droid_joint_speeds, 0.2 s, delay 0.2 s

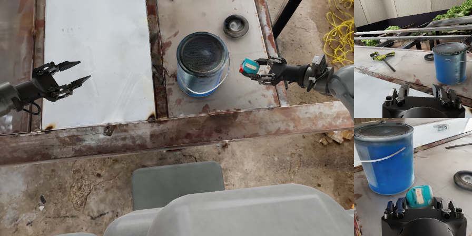R joints 21 -1 -68 100 65 -10 -41, 504 -291 66, 50 68 -54, 80 -59 1, 55. L joints 67 -11 -48 -110 -56 22 49, 472 235 226, 52 -77 -37, -85 -49 -17, 50. Camera 117 9 848, 29 -3 -96, -11 -99 0

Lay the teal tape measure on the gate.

[-0.10, 0.08, -0.10, -0.09, -0.01, 0.20, 0.09, 0.56, 0.99, 0.97, -0.64, 0.47, -0.54, -0.56, 0.13, 0.57]
